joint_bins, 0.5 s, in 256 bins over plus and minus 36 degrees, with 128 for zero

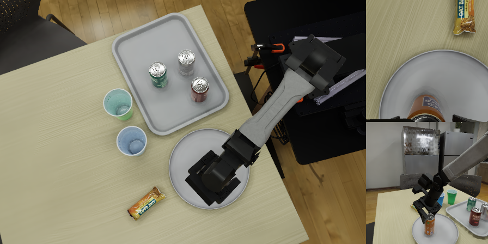R joints 34 123 81 -21 2 5, 380 253 93, 39 22 -89, 48 -88 -1, 74. Camera 490 322 1104, -6 -25 -97, -97 25 -1

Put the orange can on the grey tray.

128 128 129 127 128 128 255
